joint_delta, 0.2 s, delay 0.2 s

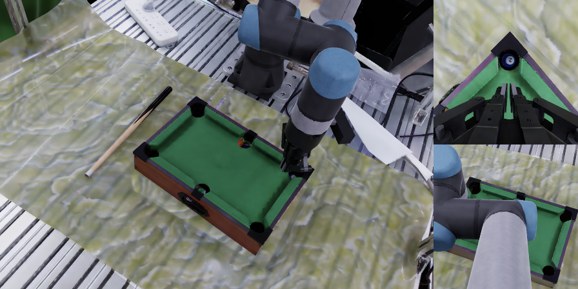R joints -168 -98 139 -131 -90 -118, 305 200 104, 0 0 -100, 76 65 0, 5. Camera 831 208 778, -57 -20 -80, -49 86 13

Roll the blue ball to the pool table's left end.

R483435439626500485565
